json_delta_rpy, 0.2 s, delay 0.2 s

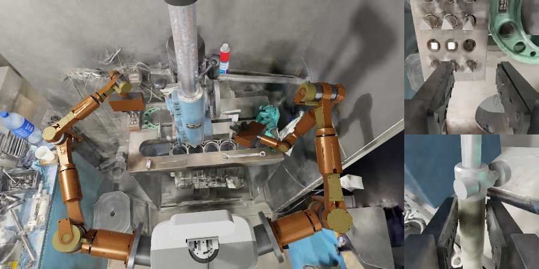R 517 -203 74, 65 70 -31, 65 -72 -25, 15. L 614 312 115, 0 0 -100, -1 -100 0, 24. Camera -84 -1 1084, 49 -3 -87, -8 -100 -1

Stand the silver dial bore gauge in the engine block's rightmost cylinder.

{"right": {"position": {"x": -2.8, "y": 6.4, "z": -9.3}, "rotation": {"roll": -1.8, "pitch": -1.0, "yaw": 0.4}, "grip": 0.00}, "left": {"grip": 0.29}}
